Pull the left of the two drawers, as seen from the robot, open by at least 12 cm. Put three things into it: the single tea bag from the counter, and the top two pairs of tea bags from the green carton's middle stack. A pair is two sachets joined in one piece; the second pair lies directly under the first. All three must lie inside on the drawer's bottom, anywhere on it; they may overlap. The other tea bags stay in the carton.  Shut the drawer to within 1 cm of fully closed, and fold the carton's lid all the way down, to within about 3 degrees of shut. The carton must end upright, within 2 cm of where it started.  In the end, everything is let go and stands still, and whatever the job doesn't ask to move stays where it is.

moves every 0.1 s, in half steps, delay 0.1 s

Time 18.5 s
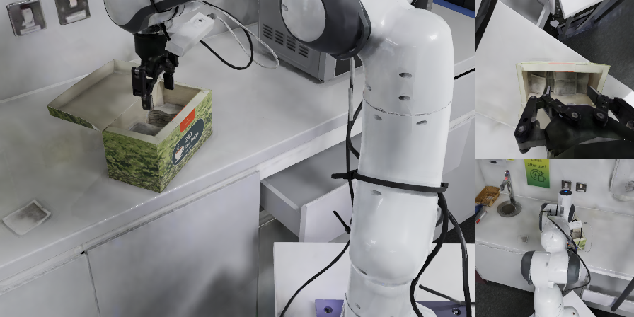C536 R457661515503600502461503408087e535567428

R458486498496494506500
R460486496496494506500
R464490496496494504500
R474496497
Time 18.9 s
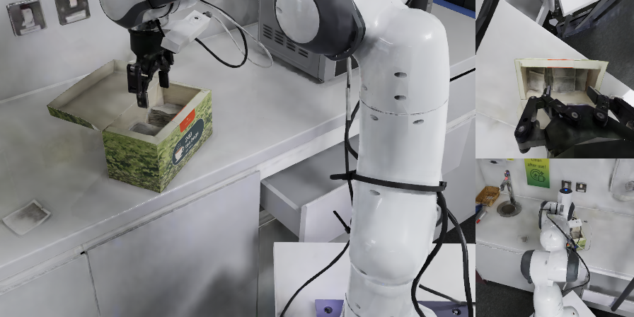C536 R454659515501600500462501407087e534568429

R484500499
R492502500
hold
hold
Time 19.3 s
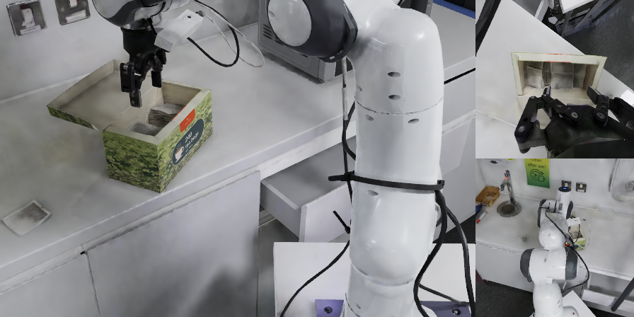C536 R451660515501600500464500407087e532568429

R504498500
R504498498
R504498498
R504498498
R504498498
R504498498
R504498498
R504498498
R506522500506500498500
R506548502512500495500
R506576504516500495500
R502594506520500493500
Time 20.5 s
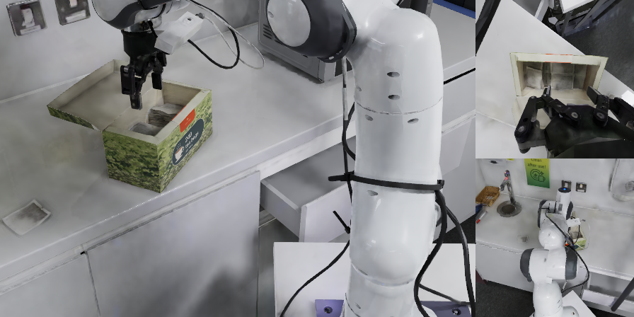C536 R452663515501600501464501407087e531569429

R500578506518502495500
R498574506516502495500
R496564508514502497500
R496556508512502497500
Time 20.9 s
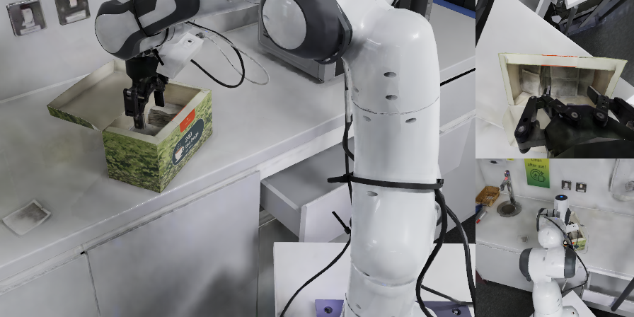C536 R452674515503600505464506407087e529569430

R497552510508502498500
R497548510506502500500
R497542510
R495534510
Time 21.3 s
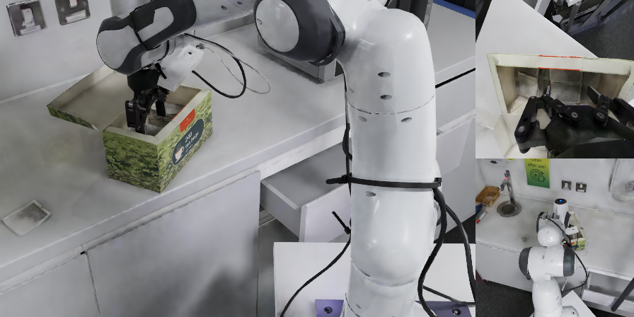C536 R453679515504600506464507407087e528570430

R495530510500502504500
R495528510496502504500
R493526510496500506500
R493528510494500506500
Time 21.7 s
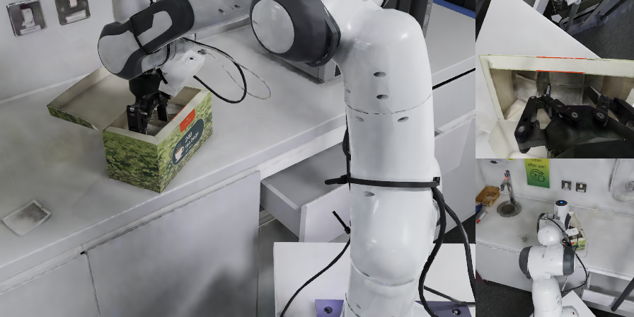C536 R454682515503600504463504407087e527571431

R491530511494498506500
R489528513494498504500
R489522513
R487516513
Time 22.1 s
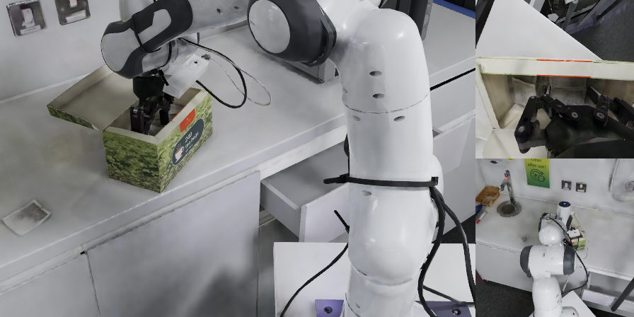C536 R454685515501600500463500407087e526571432

R487512511
R486510509
R486510509
R489508511
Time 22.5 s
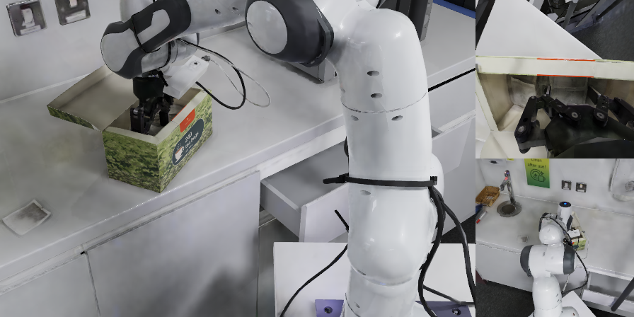C536 R453685516501600499464500407087e525572433

R492508508
R494504508
R498502504
hold
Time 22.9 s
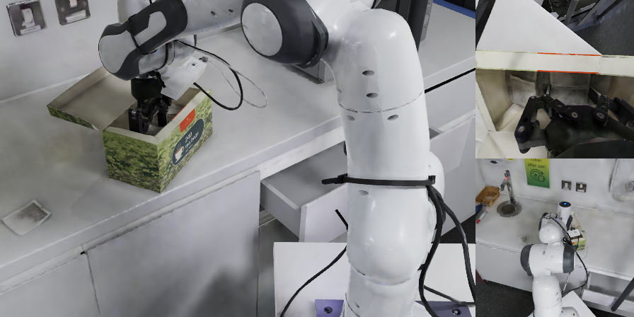C536 R452686517501600500464500407087e524573434

hold
hold
hold
R502498498500500502460
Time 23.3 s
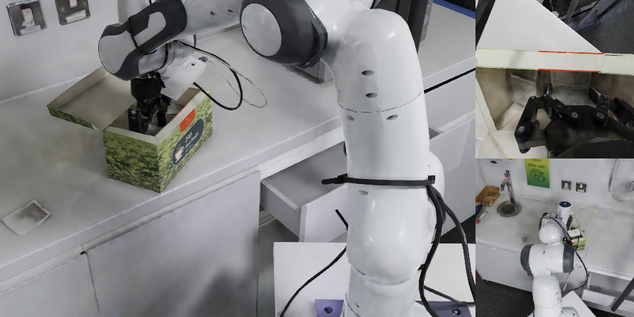C536 R452686517501600500464500407087e524573434

R502498498500500502460
R502498496500500500460
R506502496500500500460
R506504496500500498460
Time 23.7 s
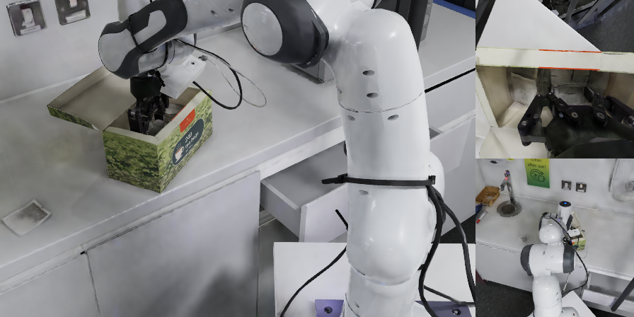C536 R452685517500600500464500407070e524573434

R506504496500500498460
R506490496502500502460
R508476496502500506490
R508462496505500512490
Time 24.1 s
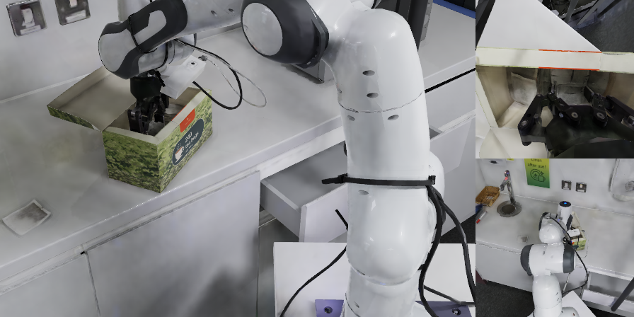C536 R452685517499600501464500407070e525572433

R508446496507500518490
R506436494507500524490
R505432490507500526490
R505432488508500528490
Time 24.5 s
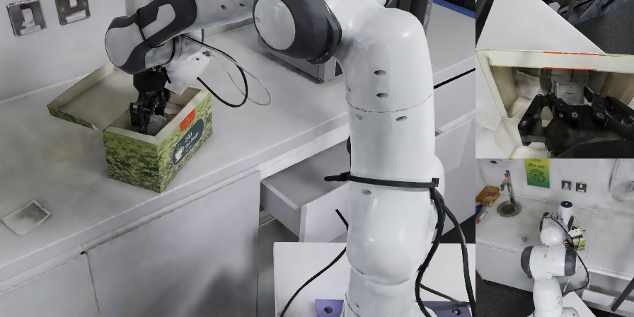C536 R452679518491599505464501407070e530570431

R505434488508500528490
R495436490507500522490
R486438495505500516490
R484426497500498506490
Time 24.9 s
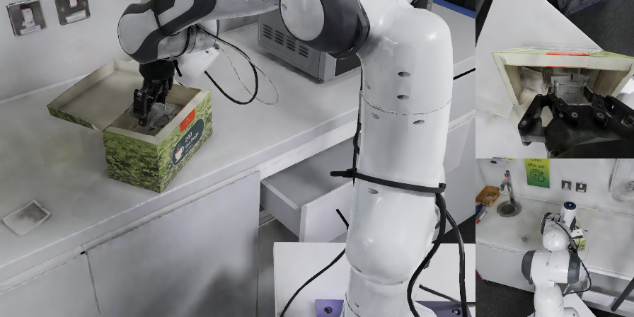C536 R452671518481598509463501407070e537567428

R484414497498498498490
R492406496493500490490
R500400498493500484490
R504424500497502486490
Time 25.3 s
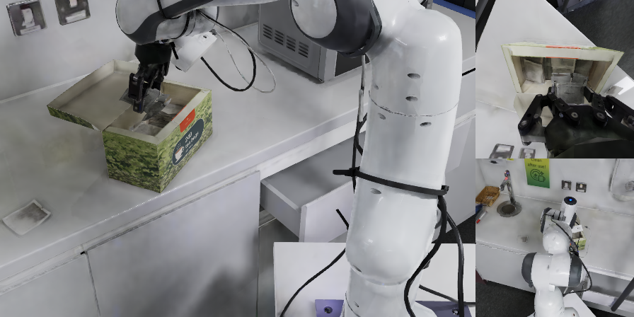C536 R450660517481598506465499406070e539566427

R504450504499504488490
R506474504499504490490
R506486502500504492490
R506488504502504492490
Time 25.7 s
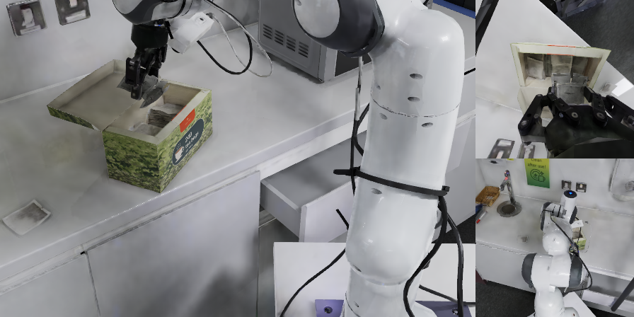C536 R450656517482598505465499406070e540566427

R504488504502504492490
R502488504502504494490
R498492502
R498496502
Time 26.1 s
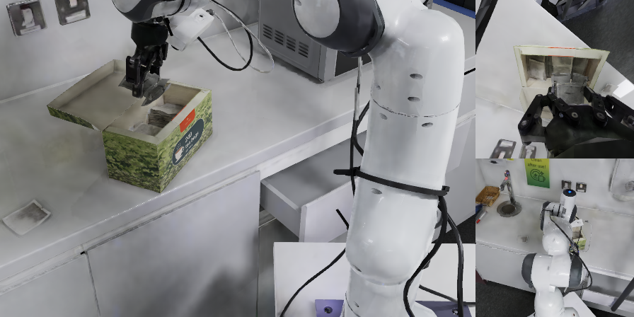C536 R450654518485599506464500407070e540566427

hold
hold
hold
hold
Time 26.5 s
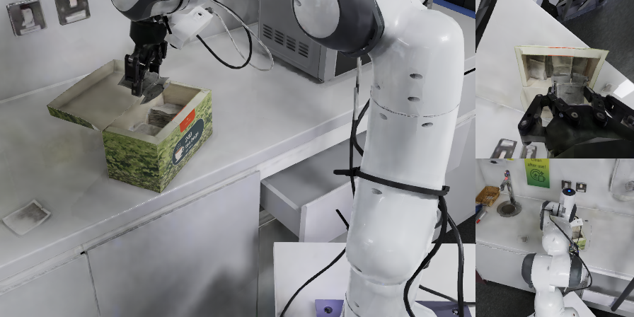C536 R450654517486599506463501407070e539566427

hold
hold
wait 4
R540500502498508498490
R578500506498516496490
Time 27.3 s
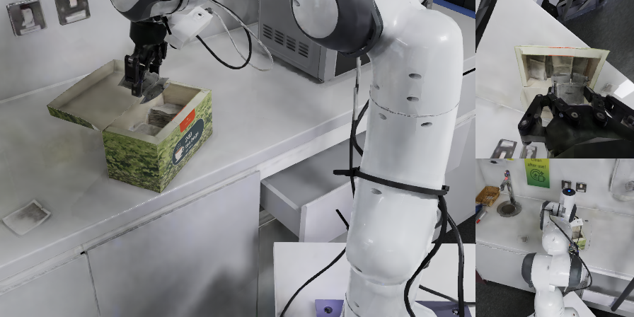C536 R451654518486599506463501407070e540565427

R624500505498524494490
R656498497496528494490
R674496486494532494490
R679494480494532494490
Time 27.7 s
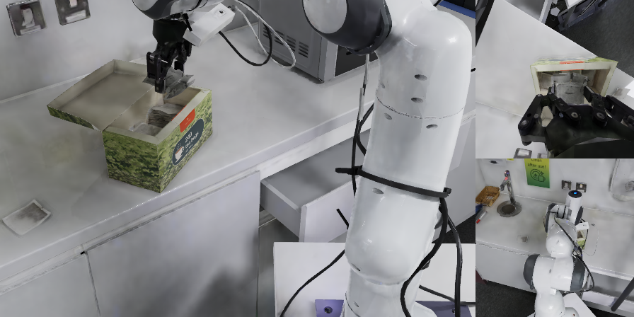C536 R469655523493599507451503413070e546564425

R677496476496532496490
R671498474496532496490
R669502474496532496490
R665504477496532496490
